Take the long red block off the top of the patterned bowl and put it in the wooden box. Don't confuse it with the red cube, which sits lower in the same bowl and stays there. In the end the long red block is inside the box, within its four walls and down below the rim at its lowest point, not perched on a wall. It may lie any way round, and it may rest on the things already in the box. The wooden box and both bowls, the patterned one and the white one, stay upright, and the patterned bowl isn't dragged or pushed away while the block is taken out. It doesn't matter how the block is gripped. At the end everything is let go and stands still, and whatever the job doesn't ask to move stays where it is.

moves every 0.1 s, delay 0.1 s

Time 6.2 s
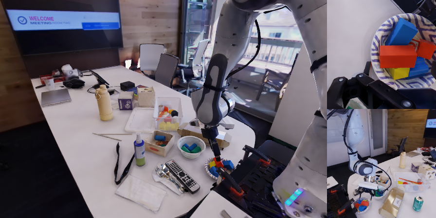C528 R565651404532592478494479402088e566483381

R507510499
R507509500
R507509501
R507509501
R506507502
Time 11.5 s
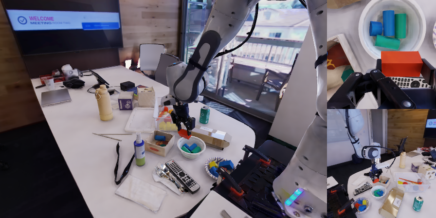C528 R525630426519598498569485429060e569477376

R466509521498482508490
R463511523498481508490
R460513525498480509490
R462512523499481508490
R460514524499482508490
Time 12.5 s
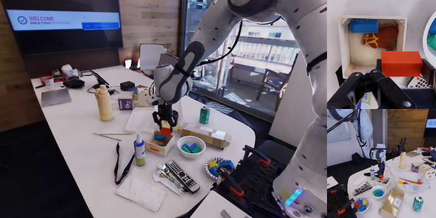C528 R502637439507600500592494461060e565490387

R483507510499492505490
R483506509499492504490
R484505508499493504490
R486505507499494504490
R487505506499494504490
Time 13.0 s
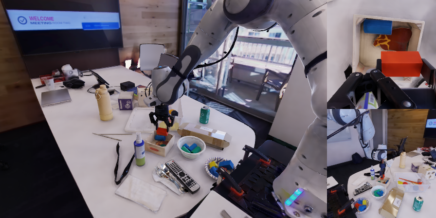C528 R498639443504600501594496467060e564495390

R488504506498494503490
R488504506498494503490
R491503505499495503490
R493502503499496503490
R495501502499496502490
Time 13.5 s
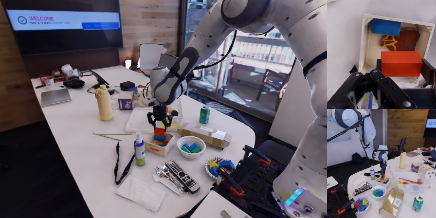C528 R495640444503600501595497470060e563497391

R496500501499497502490
R496500501499497502490
R496500501499497502490
R497500501499498502490
R498500500
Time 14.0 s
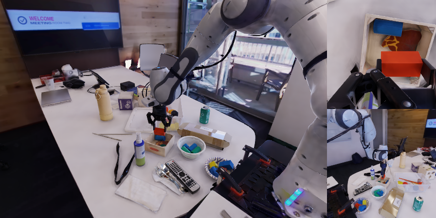C528 R494640445502600501596498472060e563498392

hold
hold
hold
R501513500500499501490
R503524501
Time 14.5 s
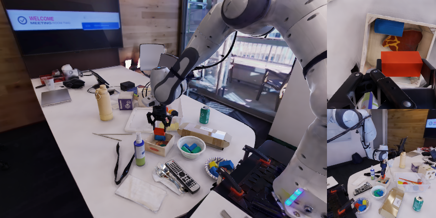C528 R494640445502600500596499473060e564498392

R503524502
R502527503
R500526505
R499524506
R499521506
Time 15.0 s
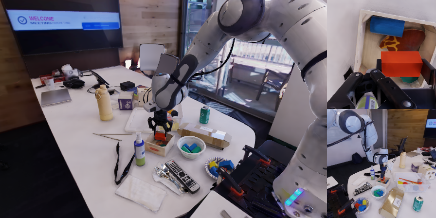C528 R495649443501600498596498473060e563503395

R499518507
R499513507503498500490
R499511506503498500490
R499510506503499500490
R499510506503499500490
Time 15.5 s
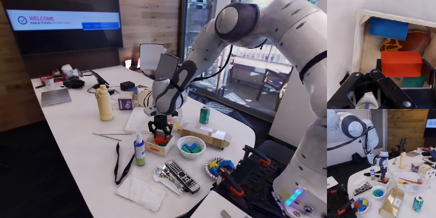C528 R495654444501600497596499474060e562508396

R499511506503499500490
R500511505503499500490
R500508505504499500490
R500505505504499500490
R500503505504499499490
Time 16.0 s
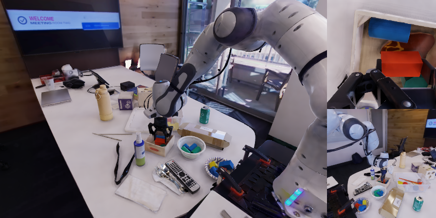C528 R495658444500600496596499474060e562511397

R499501505504499499490
R499501505503499499490
R500501505503499499490
R500501504
R500501502
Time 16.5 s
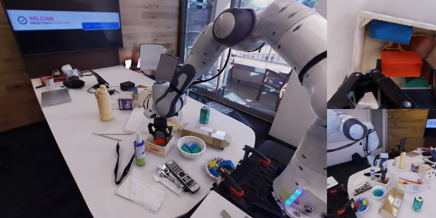C528 R495658444501600498597499475060e561511397

hold
hold
R500500500500502500514
R501500500500502500511
R501500500500501500511
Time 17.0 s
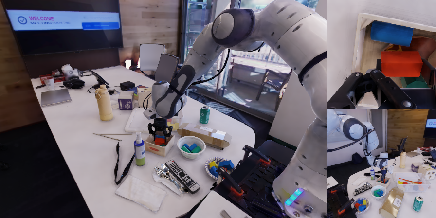C528 R495658445501600499597499475062e560511396

R500500500500500500505
hold
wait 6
R500479499
R500459499
R501435499
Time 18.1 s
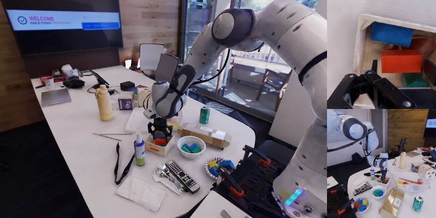C528 R494657446501600500597499475071e561510396

R505418496
R511433491
R515455487497501498500
R516478484496501498500
R514493483496501498500
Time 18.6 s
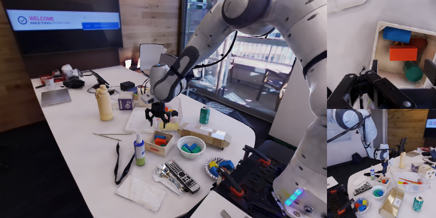C528 R492637449499600504597502475071e564498392

R512497485496501498500
R509496487496501499500
R507493491497501499500
R505492494
R503493497
